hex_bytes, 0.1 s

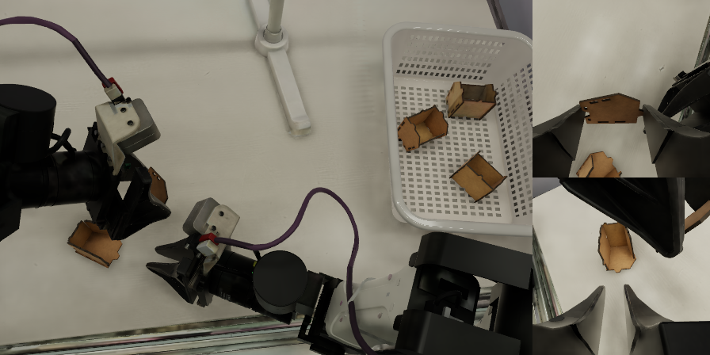R -88 636 132, -92 13 36, 38 17 91, 21. L -95 584 209, 78 54 31, 49 -21 -85, 60. Camera 719, 8 93 37, 100 -9 0

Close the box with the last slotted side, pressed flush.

7B478B8438228077C7C407BC7F17C88627557846E0
